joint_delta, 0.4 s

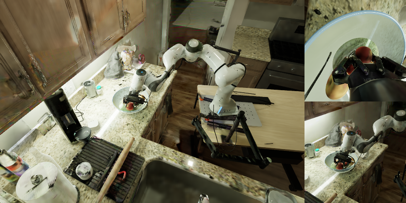R joints -48 73 70 -98 -86 127 133, 719 107 40, 30 8 -95, 95 11 31, 55. Camera 439 1014 1027, 8 -71 -70, -99 -11 0

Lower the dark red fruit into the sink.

R462444617481584405461499
